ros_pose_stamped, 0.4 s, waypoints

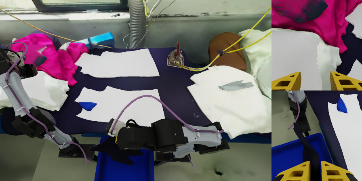R 12 8 362, 22 62 -75, 95 -31 3, 8. L 344 528 314, 59 22 -77, 34 -94 0, 33. Camera -124 -48 955, 51 0 -86, 3 -100 2
right_pose: {position: {x: 0.0122, y: 0.0082, z: 0.3615}, orientation: {x: -0.753, y: -0.554, z: -0.293, w: 0.199}}
right_gripper: {position: 0.0085}
left_pose: {position: {x: 0.3444, y: 0.5276, z: 0.3141}, orientation: {x: -0.927, y: -0.164, z: -0.331, w: 0.058}}
left_gripper: {position: 0.0334}

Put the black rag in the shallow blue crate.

right_pose: {position: {x: -0.0089, y: 0.0073, z: 0.2428}, orientation: {x: -0.743, y: -0.579, z: -0.268, w: 0.203}}
right_gripper: {position: 0.0000}
left_pose: {position: {x: 0.3441, y: 0.5274, z: 0.3139}, orientation: {x: -0.927, y: -0.164, z: -0.331, w: 0.057}}
left_gripper: {position: 0.0342}
